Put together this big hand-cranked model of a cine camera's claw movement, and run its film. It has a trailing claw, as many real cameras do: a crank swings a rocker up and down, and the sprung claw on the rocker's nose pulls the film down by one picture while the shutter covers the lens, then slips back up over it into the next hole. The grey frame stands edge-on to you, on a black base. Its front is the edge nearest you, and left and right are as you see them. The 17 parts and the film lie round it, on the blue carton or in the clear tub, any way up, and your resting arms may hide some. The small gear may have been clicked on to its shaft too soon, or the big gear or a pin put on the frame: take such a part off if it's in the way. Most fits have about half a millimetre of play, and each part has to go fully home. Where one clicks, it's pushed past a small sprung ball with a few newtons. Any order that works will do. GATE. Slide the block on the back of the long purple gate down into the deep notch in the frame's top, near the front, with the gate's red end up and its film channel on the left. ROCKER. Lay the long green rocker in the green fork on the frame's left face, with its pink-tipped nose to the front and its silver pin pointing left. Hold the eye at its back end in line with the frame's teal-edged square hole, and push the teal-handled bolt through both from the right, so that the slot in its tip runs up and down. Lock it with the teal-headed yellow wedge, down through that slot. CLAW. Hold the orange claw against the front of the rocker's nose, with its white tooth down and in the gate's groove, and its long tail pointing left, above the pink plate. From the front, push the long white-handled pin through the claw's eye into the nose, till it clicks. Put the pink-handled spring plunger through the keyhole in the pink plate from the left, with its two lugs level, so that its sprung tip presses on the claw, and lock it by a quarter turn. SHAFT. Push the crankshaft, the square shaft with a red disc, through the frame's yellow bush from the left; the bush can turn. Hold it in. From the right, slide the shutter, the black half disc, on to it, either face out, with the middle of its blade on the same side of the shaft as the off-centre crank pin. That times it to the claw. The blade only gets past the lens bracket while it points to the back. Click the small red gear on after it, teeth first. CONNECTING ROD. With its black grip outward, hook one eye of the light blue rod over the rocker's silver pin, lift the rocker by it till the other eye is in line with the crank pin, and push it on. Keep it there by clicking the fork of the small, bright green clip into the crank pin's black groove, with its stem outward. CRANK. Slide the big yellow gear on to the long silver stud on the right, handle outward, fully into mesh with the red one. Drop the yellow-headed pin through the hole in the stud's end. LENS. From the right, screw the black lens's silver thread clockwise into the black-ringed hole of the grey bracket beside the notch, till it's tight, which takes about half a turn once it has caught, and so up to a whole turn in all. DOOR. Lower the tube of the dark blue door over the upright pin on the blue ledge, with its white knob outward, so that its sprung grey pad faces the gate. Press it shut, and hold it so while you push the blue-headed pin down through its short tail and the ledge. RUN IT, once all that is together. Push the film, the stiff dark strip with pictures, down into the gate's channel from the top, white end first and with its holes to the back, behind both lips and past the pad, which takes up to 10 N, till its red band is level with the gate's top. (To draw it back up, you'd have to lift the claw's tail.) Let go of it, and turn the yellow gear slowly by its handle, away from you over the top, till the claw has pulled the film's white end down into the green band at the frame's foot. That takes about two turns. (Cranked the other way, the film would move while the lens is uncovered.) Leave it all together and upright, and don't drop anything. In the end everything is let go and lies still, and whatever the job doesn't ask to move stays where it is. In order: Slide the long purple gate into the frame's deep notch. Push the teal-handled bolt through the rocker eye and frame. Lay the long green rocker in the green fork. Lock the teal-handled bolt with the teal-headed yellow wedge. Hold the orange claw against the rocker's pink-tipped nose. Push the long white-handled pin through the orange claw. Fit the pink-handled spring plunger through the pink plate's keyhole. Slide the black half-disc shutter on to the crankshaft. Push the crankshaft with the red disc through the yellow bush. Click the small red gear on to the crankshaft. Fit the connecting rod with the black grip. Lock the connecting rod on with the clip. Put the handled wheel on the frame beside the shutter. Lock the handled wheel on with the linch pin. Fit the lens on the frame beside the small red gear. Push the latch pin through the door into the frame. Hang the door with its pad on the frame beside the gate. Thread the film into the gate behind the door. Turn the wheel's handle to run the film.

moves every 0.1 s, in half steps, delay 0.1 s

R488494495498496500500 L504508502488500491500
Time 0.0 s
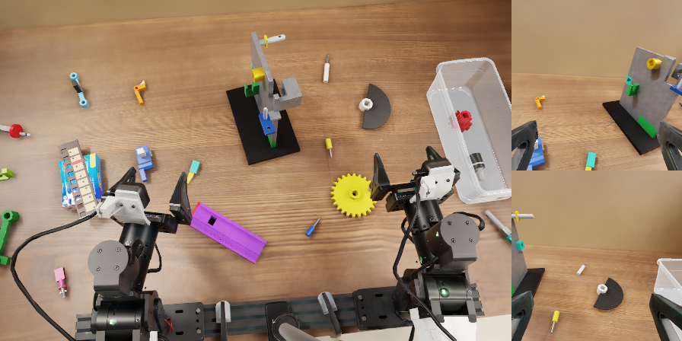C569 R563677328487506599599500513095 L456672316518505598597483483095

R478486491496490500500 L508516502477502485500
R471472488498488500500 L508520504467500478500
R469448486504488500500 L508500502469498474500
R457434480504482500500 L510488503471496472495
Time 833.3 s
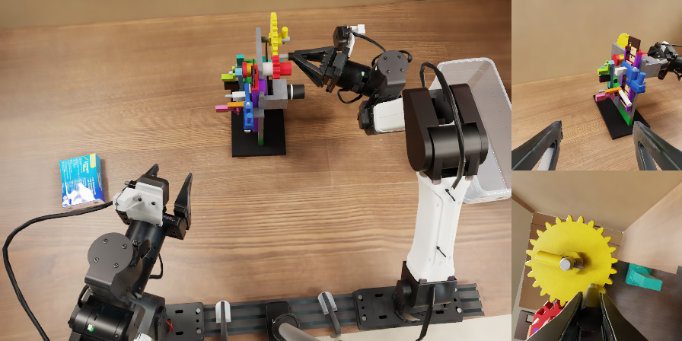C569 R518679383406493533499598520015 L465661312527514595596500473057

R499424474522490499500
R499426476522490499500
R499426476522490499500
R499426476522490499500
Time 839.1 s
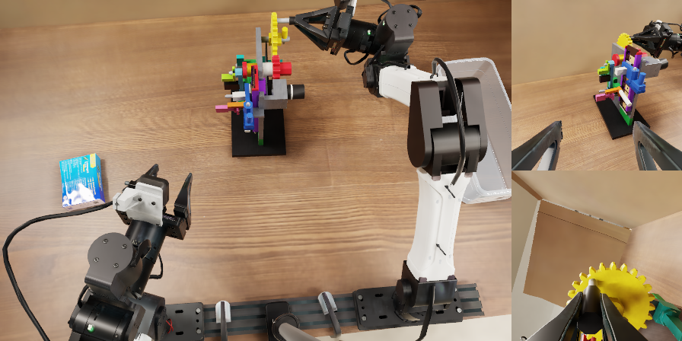C569 R517666394403492523499596529015 L465661312527514595596500473057

R504594532472516503500
R504594532472516503500
R504594532470516502500
R504594532470516502500
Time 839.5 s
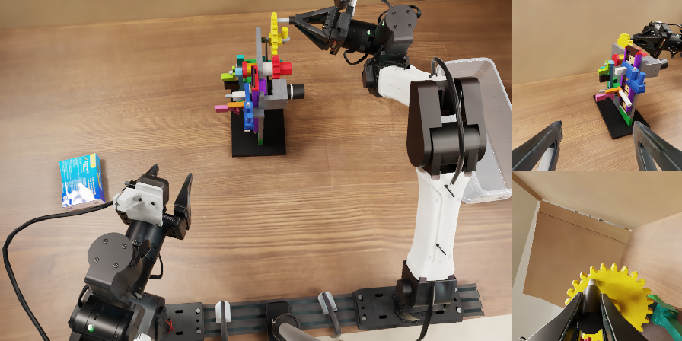C569 R517666395403492524499596529015 L465661312527514595596500473057

R503588528472514503500
R503578520474510501500
R503570514478508501500
R503566512480506499500
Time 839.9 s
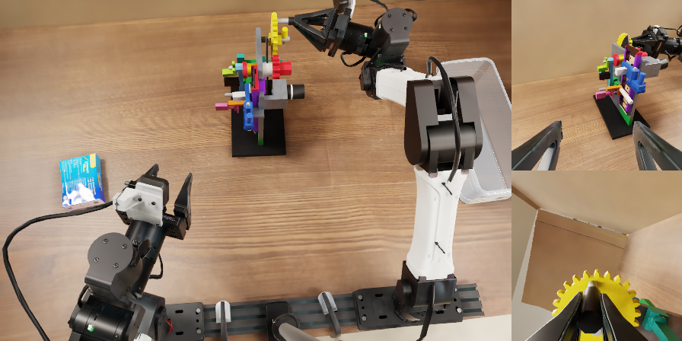C569 R517670397404492528499597526015 L465661312527514595596500473057

R504558508482506499500
R504548506484504499500
R504540504488504499500
R504532504490504499500
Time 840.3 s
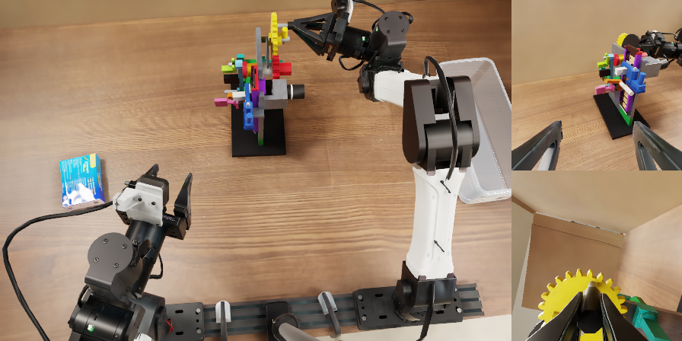C569 R517675398404494528500598520015 L465661312527514595596500473057

R504518504494504500500
R506506508498506500500
R506504508498506500500
R506504508500506500500
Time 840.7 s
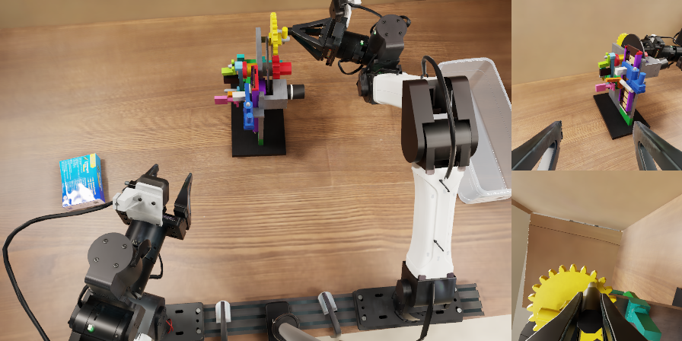C569 R517677397404495528500598518015 L465661312527514595596500473057

R504504500508504502500
R502508494516504503500
R501514490510502501500
R501516488
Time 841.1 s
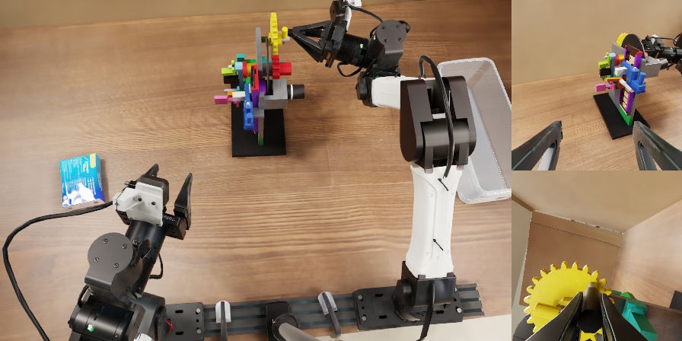C569 R517678396404493528499597523015 L465661312527514595596500473057

R501512490
R501512486
R499512484500500500500
R499510488
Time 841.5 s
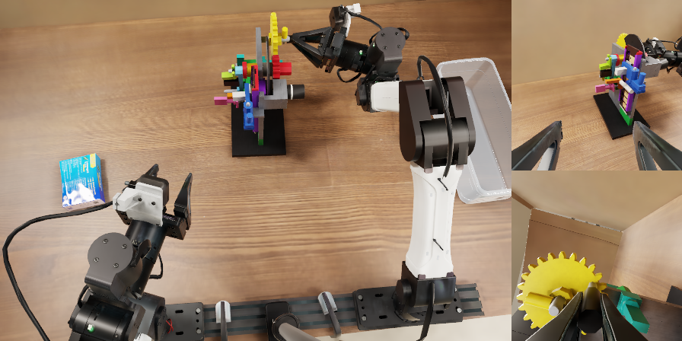C569 R517680394404493528499597524015 L465661312527514595596500473057

R499510486
R497512480498498500500
R497512480
R495510476498496500500
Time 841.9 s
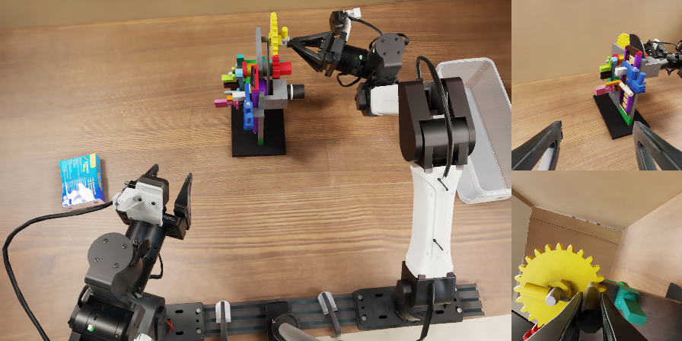C569 R517681392404492528499597525015 L465661312527514595596500473057

R493510472498494498500
R494510470496492498500
R496506468496492498500
R496504464498492498500
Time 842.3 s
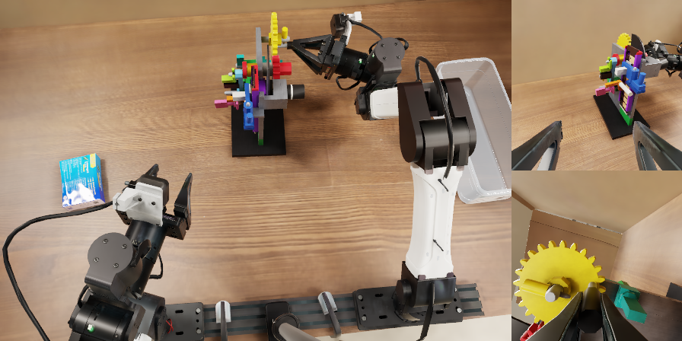C569 R517681391405491531499597525015 L465661312527514595596500473057

R498502460500492498500
R500500456500490498500
R500494456500488496500
R500490454500488496500
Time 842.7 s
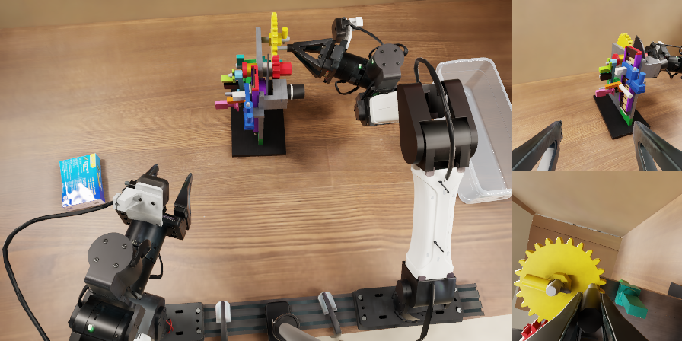C569 R517682390407491535499597524015 L465661312527514595596500473057

R500484454502488496500
R503480452502486496500
R500480458504484496500
R500482464506484496500
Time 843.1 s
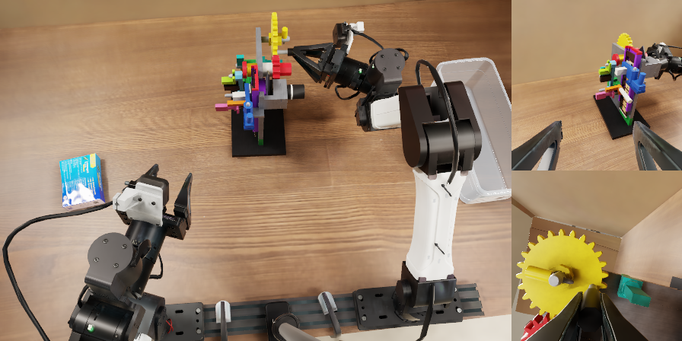C569 R518681387407491536500598522015 L465661312527514595596500473057

R500482466506484496500
R500482466506484496500
R500482466506484496500
R500482466506484496500
R500482466506484496500
R500482466506482496500
R500482464508482496500
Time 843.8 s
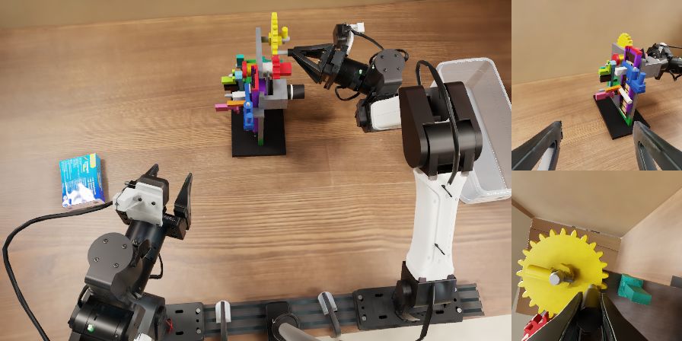C569 R518681387407491537500598522015 L465661312527514595596500473057

R498482464508480496500
R498482460506480494500
R496480458506478494500
R494480456508478494500
R492478454508476494500
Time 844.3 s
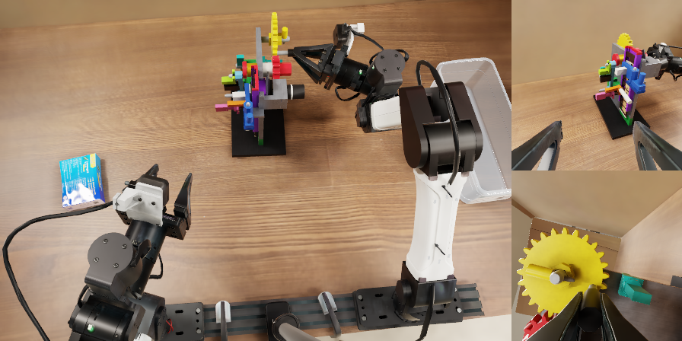C569 R518681387407492537500598521015 L465661312527514595596500473057

R494478454508476494500
R494476454508476494500
R494476454508476494500
R494476456508476494500
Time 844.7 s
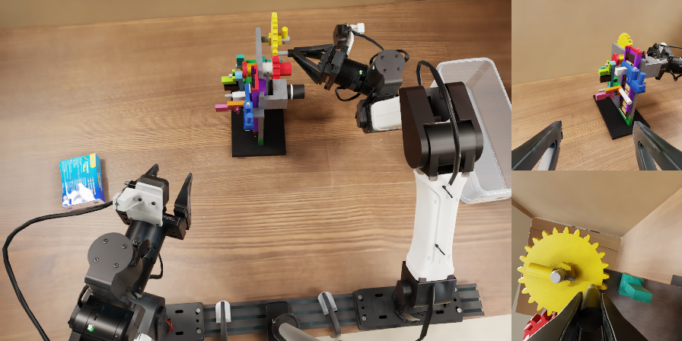C569 R518681387407492537500598521015 L465661312527514595596500473057

R494476456508476494500
R494476458508478494500
R494476458508478494500
R494476458510478497500
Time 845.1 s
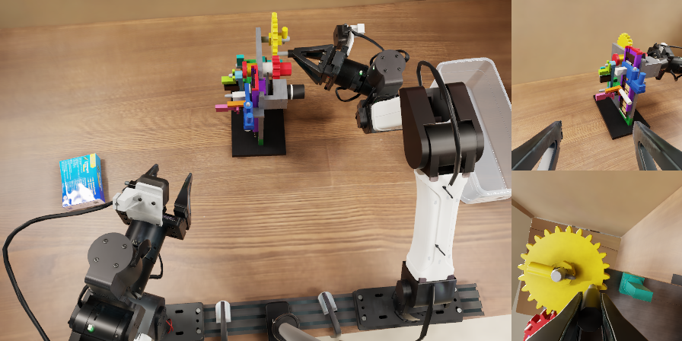C569 R518681386407492537500598521015 L465661312527514595596500473057

R494476458510476497500
R494478460508476496500
R494478460508478496500
R494478460508478494500
